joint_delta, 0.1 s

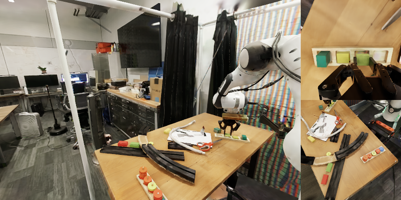R joints -46 35 -11 -107 9 142 5, 353 -533 38, -1 0 -100, 92 40 0, 31. Camera 134 463 518, 69 -68 -24, -71 -71 -3

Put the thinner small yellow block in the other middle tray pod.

R499509501498502512498469
